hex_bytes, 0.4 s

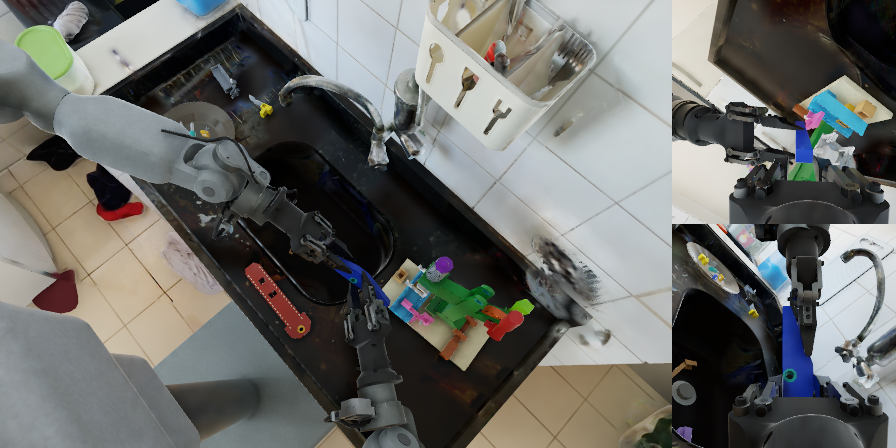R 42 758 161, -15 18 97, 59 -78 23, 35. L 23 736 187, 76 44 -48, 25 48 84, 29. Camera 1080, 0 94 34, 100 0 0

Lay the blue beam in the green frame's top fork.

800800800800800800FFF7FA8098027E67FA7F2FFF
